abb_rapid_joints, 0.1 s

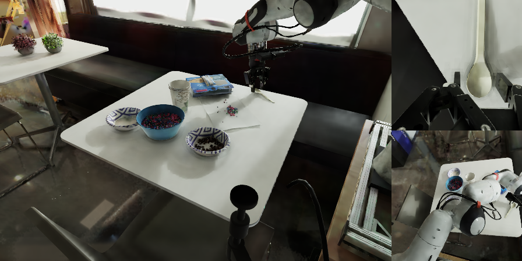R joints -22 74 -25 -56 25 112 -19, 558 -421 17, -23 10 -97, 44 90 -1, 53. Camera 147 624 525, 49 -65 -57, -80 -60 0
MoveAbsJ [-21.7,73.8,-25.2,-56.2,24.6,111.8,-18.9], vmax, fine, tool0;
g_MoveTo 52.7;

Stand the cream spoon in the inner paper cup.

MoveAbsJ [-21.9,74.0,-25.0,-55.8,24.7,111.9,-18.9], vmax, fine, tool0;
g_MoveTo 52.4;
